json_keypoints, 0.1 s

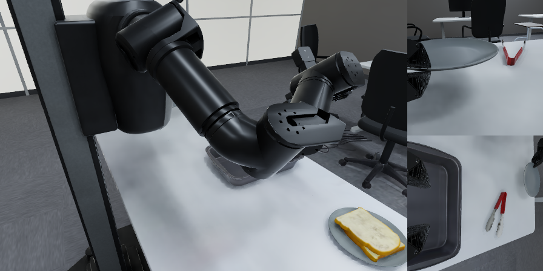R 416 -151 261, 1 75 -66, 100 -1 0, 50. L 174 584 83, 88 -24 -41, -40 10 -91, 3. Camera -149 -746 624, 39 78 -49, 89 -45 0
{"right": {"points": [414.9, -240.6, 341.0, 380.8, -150.5, 261.3, 450.4, -150.9, 261.6]}, "left": {"points": [68.5, 613.4, 133.0, 169.3, 585.6, 72.9, 178.4, 583.3, 93.7]}}

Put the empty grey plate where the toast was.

{"right": {"points": [414.9, -240.7, 341.1, 380.8, -150.6, 261.5, 450.6, -151.0, 261.8]}, "left": {"points": [69.3, 621.3, 99.9, 171.0, 595.0, 41.1, 179.1, 593.1, 59.3]}}
